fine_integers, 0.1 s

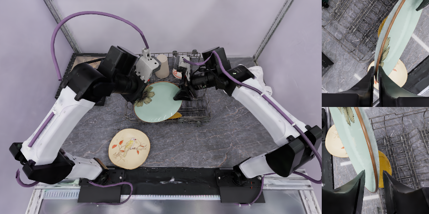R 276 -27 280, 10 87 -49, 98 -16 -9, 30. L 242 108 332, 49 -41 -77, -73 -67 -11, 5. Camera -109 15 853, 49 3 -87, 1 -100 -3
27574,-2747,27952,-17320,-13961,-9286,2970,24200,10832,33229,25428,-11771,9795,484

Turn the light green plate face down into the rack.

27518,-2574,27814,-17091,-14029,-9312,2980,24203,10830,33227,25428,-11770,9796,0
